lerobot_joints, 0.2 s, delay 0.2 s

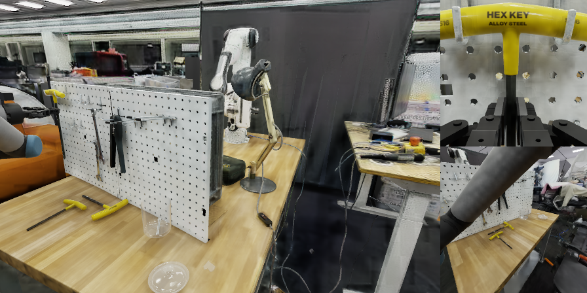R joints -136 -27 66 -216 -137 3, 647 566 300, 100 -5 -4, -5 -100 -2, 8. Camera 151 -465 470, 83 46 -30, 49 -87 3
{"j1.pos": -135.8, "j2.pos": -26.5, "j3.pos": 65.7, "j4.pos": -216.1, "j5.pos": -136.8, "j6.pos": 3.2, "grip.pos": 10}

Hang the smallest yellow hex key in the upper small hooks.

{"j1.pos": -135.4, "j2.pos": -26.8, "j3.pos": 66.3, "j4.pos": -216.8, "j5.pos": -137.2, "j6.pos": 3.3, "grip.pos": 40}
